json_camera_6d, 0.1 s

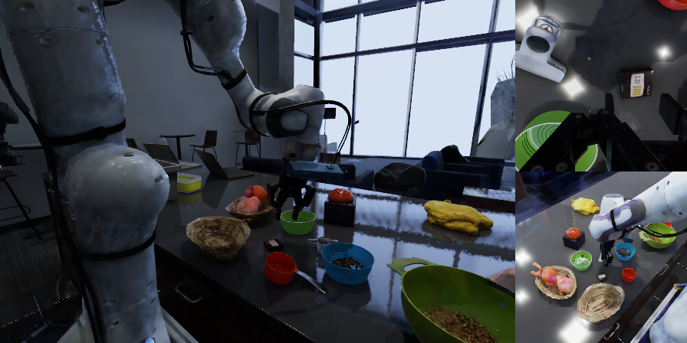R 81 126 698, -14 95 27, -95 -5 -31, 50. Camera 370, -2 -98 -21
{"arm": {"position": [0.081, 0.126, 0.698], "rotation": [0.286, 0.302, -0.910, -0.948, -0.050, -0.314], "gripper": 0.050}}

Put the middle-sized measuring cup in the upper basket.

{"arm": {"position": [0.079, 0.132, 0.657], "rotation": [0.400, 0.358, -0.844, -0.890, -0.069, -0.451], "gripper": 0.042}}
